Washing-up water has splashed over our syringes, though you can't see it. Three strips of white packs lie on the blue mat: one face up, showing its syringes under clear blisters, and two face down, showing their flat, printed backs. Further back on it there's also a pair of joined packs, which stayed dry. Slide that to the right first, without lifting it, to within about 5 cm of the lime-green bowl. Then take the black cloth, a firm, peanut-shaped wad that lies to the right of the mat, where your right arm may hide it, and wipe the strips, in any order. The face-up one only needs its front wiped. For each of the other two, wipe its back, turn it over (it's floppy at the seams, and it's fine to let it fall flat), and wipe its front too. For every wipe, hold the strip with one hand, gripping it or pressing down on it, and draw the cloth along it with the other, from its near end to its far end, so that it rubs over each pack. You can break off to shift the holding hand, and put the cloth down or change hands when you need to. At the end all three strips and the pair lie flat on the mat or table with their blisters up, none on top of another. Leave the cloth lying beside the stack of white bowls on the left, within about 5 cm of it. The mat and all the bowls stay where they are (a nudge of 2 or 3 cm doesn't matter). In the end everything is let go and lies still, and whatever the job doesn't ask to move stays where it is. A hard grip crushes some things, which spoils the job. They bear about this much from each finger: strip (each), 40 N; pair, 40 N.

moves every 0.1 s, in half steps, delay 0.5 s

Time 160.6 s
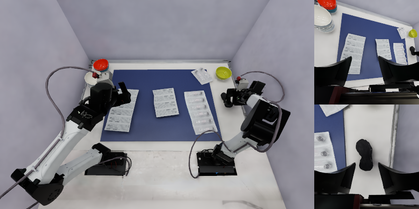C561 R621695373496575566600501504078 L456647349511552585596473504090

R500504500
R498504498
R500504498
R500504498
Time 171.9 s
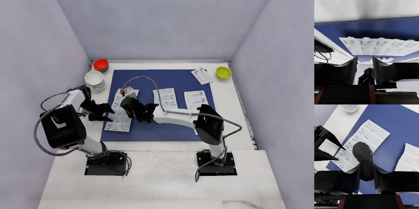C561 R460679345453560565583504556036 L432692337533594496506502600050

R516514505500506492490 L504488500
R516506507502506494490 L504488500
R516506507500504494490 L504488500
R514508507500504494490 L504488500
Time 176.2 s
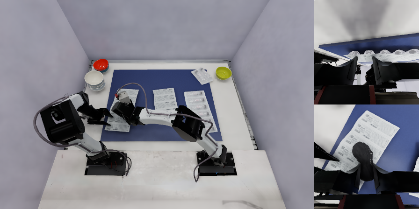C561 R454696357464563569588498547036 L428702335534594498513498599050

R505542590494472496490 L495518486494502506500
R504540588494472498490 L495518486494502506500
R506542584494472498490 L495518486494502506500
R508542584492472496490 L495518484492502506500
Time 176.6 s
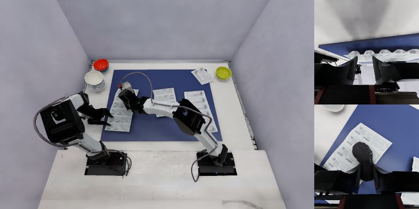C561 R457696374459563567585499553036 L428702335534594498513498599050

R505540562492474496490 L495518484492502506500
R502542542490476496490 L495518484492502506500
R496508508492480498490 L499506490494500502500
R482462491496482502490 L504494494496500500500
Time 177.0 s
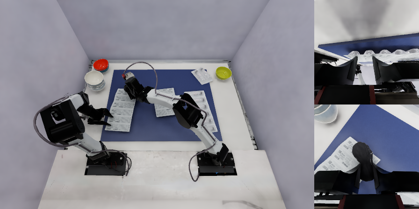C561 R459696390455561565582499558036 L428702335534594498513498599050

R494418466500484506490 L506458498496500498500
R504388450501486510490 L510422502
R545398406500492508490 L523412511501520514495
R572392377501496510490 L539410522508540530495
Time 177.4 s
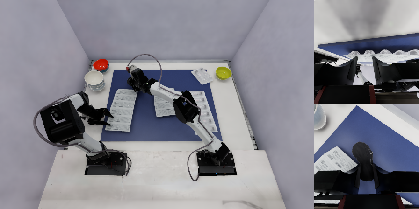C561 R463699405453562563579498562036 L428702336535594498512498599050

R589402356503502512490 L559434525512564547493
R587410358507506518490 L565456525513576559500
R589434360507510518490 L559472527513578569495
R597456359503512514490 L552478533516580573500
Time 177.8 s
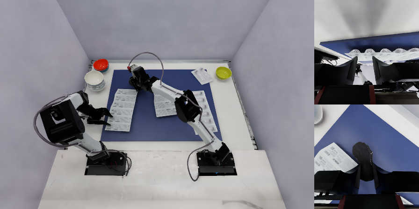C561 R468696400454566559577497563036 L428697336533594496514500599049

R603468359499516510490 L546480540520578575495
R605470357499516510490 L542482546522578577500
R609474355499518510490 L540480548522580579495
R618484352496518506490 L539474552524584579500
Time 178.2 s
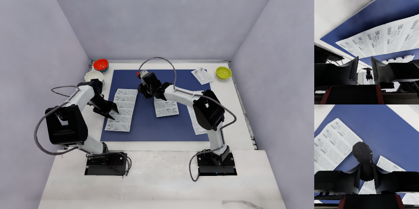C561 R488687376456569558578497562036 L441691340507600495553500585041

R617494360492518504490 L541470554526588579495
R613506367490518499490 L541468556526590579500
R589518398488514495490 L541476560528590580500
R570526423488512493490 L543486566530588576500
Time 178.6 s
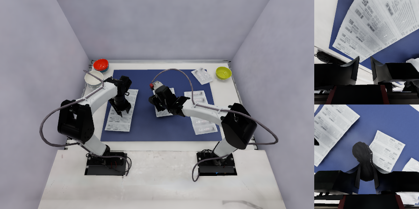C561 R506683353460568561582498557036 L453691344474596508582518554036

R544532456488510491490 L537492562529576566500
R529534473490506492490 L529496556527566555500
R517530481492504494490 L516488543520542537500
R511526485494502496490 L510480535517524523500
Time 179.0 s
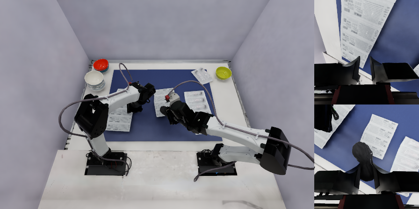C561 R520678336460566564585501552036 L461692348453583530588543520032

R509524486494502496490 L509474528515512511500
R507522486 L505478520512506507500
R505518488 L505482514510504504500
R502512492 L503484510508504504500
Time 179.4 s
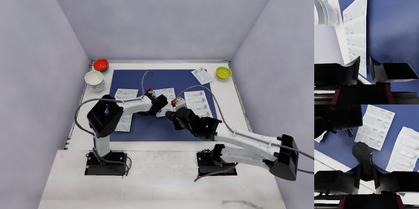C561 R526679330464568564588501548036 L467696353448563557572569490032

R502506496 L504486508508502502500
L504488504506502502500
L504492502
L504494502
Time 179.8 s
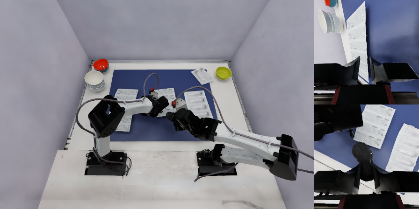C561 R527681329466570563588500548036 L467695355448560561569571489032

L502496500
hold
hold
hold
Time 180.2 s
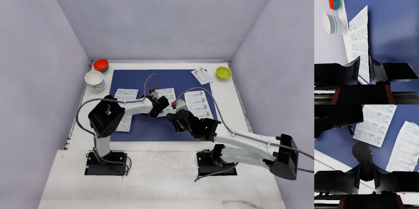C561 R527682328466571562588500547036 L467693356447557564567573490032

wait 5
L502498502
L500504502
L496510504
L486528505500498498500
L474544507500496498500
L464552504
L458554504
L460548504
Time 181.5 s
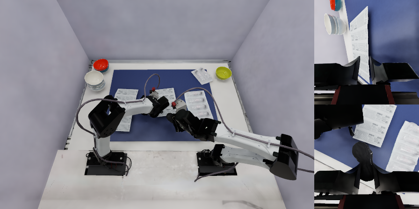C561 R527682328466571562588500547036 L467693356447556564567573491032

L462546504
L468536502
L476528503
L484518501
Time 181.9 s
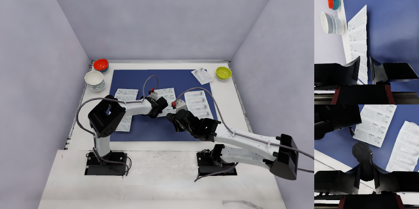C561 R527682328466571562588500547036 L465698357448556564569572493032

L488516497
L486514495494500502492
L484514493494500504492
L484514493494500504484
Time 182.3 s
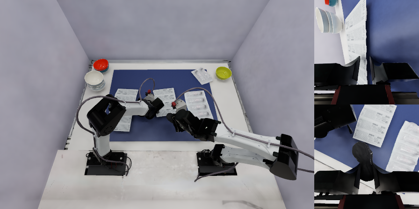C561 R527682328466571562588500547036 L461702358447556564568573493032

L484514493494498504485
L486514493494498502487
L490516492494498500490
L492514492494498498491
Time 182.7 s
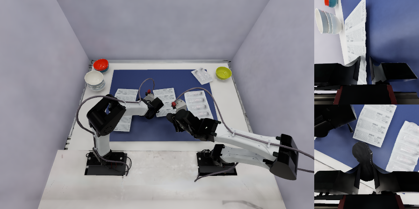C561 R527682328466571562588500547036 L461702359448556565569572493027

L494514492494498498491
L498514494494498496492
L500514494496500496495
L502512494496500496495
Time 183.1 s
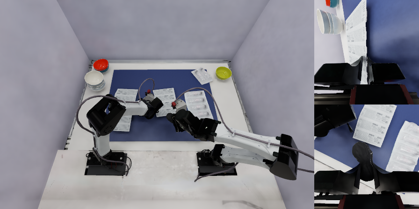C561 R527682328466571562588500547036 L460702359447555565567574493012

L506500492
L508490492496500494491
L513462487496500492491
L521436485497500490491
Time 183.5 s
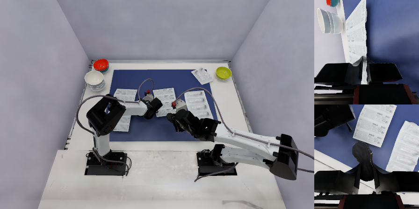C561 R527682328466571562588500547036 L459702359446554564566574493010

L529406481499500486491
L537382486503500484491
L543370482502502462493
L543366476501504440495
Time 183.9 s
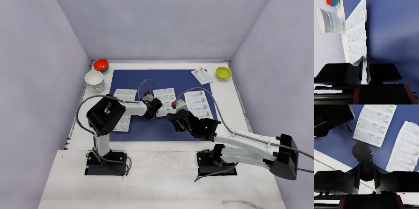C561 R527682328466571562588500547036 L458702358446555564566574493010

L541372472496506416500
L543380472495506402500
L539408478491508393500
L541434480489512393500
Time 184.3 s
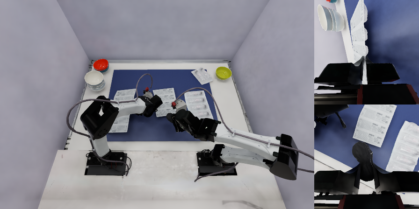C561 R527682328466571562588500547036 L460691355449561560571569490004

L506472492491514393500
L472500503491518395500
L449526513493520396500
L447548515495526400500
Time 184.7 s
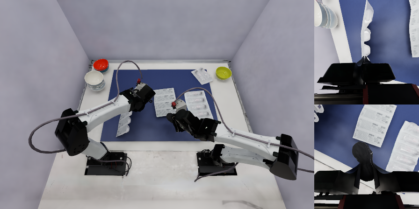C561 R527682328466571562588500547036 L463675350480580557595530490000

L457570514496534412514
L464586508498538424508
L474598497499540448518
L471574511516532467509
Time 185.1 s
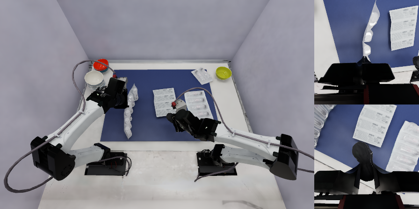C561 R527682328466571562588500547036 L452672349519581555597478499000

R463502488 L470544531535528488514
R425502476 L466544538536524500506
R378500464 L454526536530520505505
R348482462503504510490 L440504535526516507500
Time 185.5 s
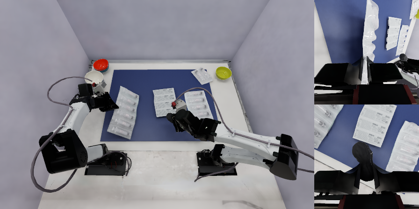C561 R527682328466571562588500547036 L440690349553572544578438507011

R336470466505508516490 L441464523500490508506
R336470466505512518490 L449434511476466507506
R340474466505512516490 L479430481442438505509
R344478464503512512490 L498438454416414504506
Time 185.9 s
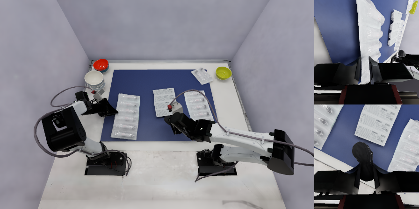C561 R520686323468574559586496551036 L435699349562565544573431500025

R350482462504512508490 L517462433398398503507
R354486461502510506490 L532486422386390500500
R369498471502510504490 L536504416382386500506
R387512482502508502490 L537512410382386502500
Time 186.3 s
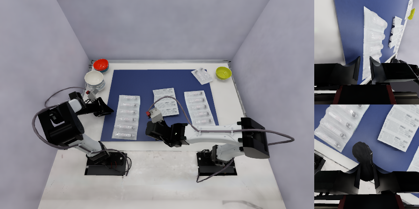C561 R494685316465572560585498553036 L428695350557568546571431515032

R418518496502508500490 L528512417398400507505
R440518503502508500490 L520508427413416510500
R468504502502506500490 L507504448441444511500
R484490503502504502490 L498502468465468512500
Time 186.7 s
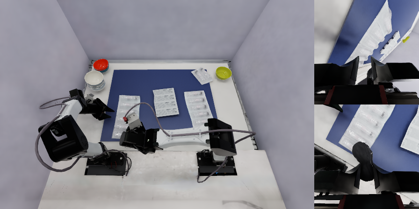C561 R471685310464571560586500552036 L433690342543584533552447567039

R494482502504504504490 L493500480481486511500
R496480502504504504490 L493500486489498511500
R494480502504504504490 L493498486493504512500
R494480502502504504490 L493498488495506512500
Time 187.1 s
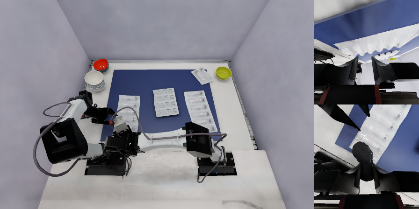C561 R457690309465572561586499550036 L439692333536593508512487598044

R494482500 L495498490498506510500
R496488500 L494496496500504506500
L496496500
L496496504
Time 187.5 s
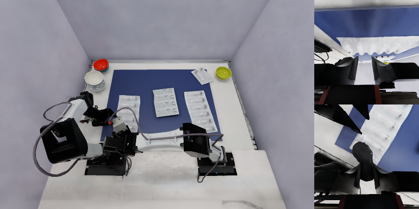C561 R456691309466571561587499549036 L439693331535594503499497600044

L498496506
L498496508
L500496508
L500496508
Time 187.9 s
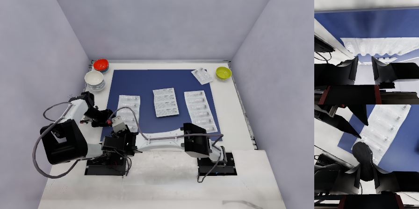C561 R455689309466570562588500548036 L438693329532595500501500600044

L500498506
hold
hold
hold
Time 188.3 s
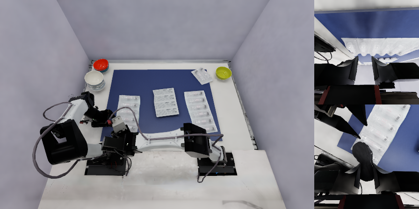C561 R455689309466571562588500548036 L438693329531595500501500600044

R500504498 L500508498
R500508498 L500516496
R500516494 L499536490
R501524490 L501556482
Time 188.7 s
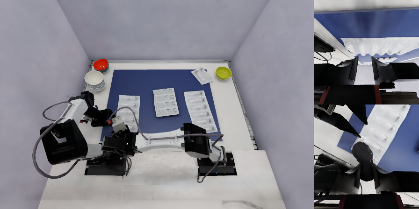C561 R455689309466570562588500548036 L438692330531595500502499600044

R501534488 L501570478
R501544486 L501572484
R507556488500498496490 L496568494500500502500
R514566491500498494490 L494566496500500504500
R518568493501498490490 L490556492498500508500
R518564495499500490490 L487546485496500510500
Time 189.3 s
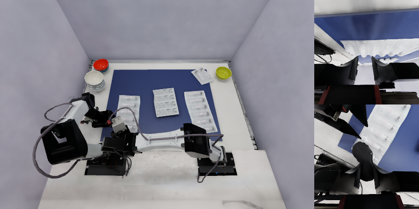C561 R455688308465570562587501548036 L438696328531595501503498600044

R514552503498498492490 L489532485496498508500
R515542511498498494490 L493524486496498506500
R516536543498496494490 L495522484494498504500
R516532573498492494490 L495522484494498504500
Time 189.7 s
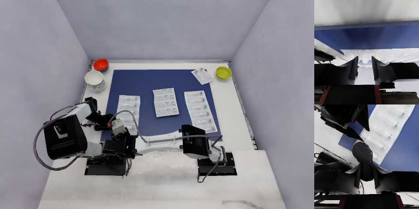C561 R455693307465570562587501549036 L438705327531595500503499600044

R515528597496490494490 L495522484494498504500
R517524609494486494490 L495520484494498504500
R517522603492482494490 L495520484494498504500
R517522595492480492490 L495518482492498504500
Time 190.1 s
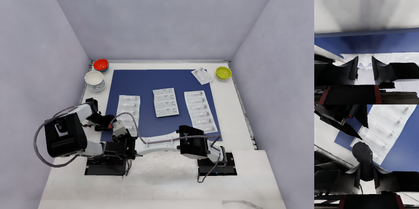C561 R455696307465570562587500550036 L438707327529596500503499600044

R516522589492478492490 L495518482492500504500
R514522589492478492490 L495518482492500504500
R509522591492478494490 L495518482492500504500
R503522592492476496490 L495518482492500506500
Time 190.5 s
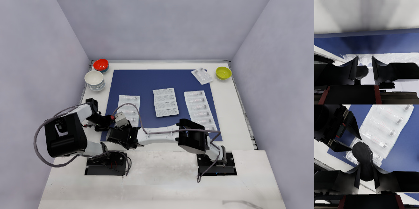C561 R455697324465570562587499550036 L438707327529596500503499600044

R495522592492476498490 L495518482492500506500
R493522592494476500490 L495518482492500506500
R495522592494476500490 L495518482492500506500
R495522590494476500490 L495518482492500506500
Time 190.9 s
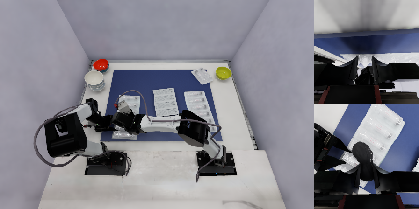C561 R458697339464572560585498553036 L438707327530595500503499600044

R495522592494476500490 L495518482492500506500
R497524594496478500490 L495518482492500506500
R501526592496478500490 L495518482492500506500
R504526588496476500490 L495518482492500506500
